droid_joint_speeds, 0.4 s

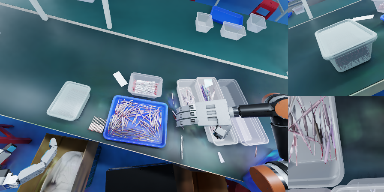R joints 149 -88 73 55 -120 87 -65, 420 -307 77, -4 -57 -82, -67 -59 45, 138, tips -102 -36 149, -163 -199 128, -134 -218 125, -102 -232 126. L joints -94 -52 -122 92 -102 -129 -27, 391 472 107, 94 -1 -35, -1 -100 1, 107, tips -104 45 145, -136 173 142, -106 187 141, -75 199 139. Camera 348 62 631, 41 -12 -90, -9 -99 10

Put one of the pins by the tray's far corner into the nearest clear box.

[0.02, -0.01, 0.00, -0.01, 0.00, 0.01, 0.01, 0.02, 0.000, 0.000, 0.000, 0.000, 0.000, 0.000, 0.000, 0.000, 0.000, 0.000, 0.000, 0.000, 0.00, 0.00, 0.00, 0.00, 0.00, 0.00, 0.00, 0.25, 0.000, 0.000, 0.000, 0.000, 0.000, 0.000, 0.000, 0.000, 0.000, 0.000, 0.000, 0.000]
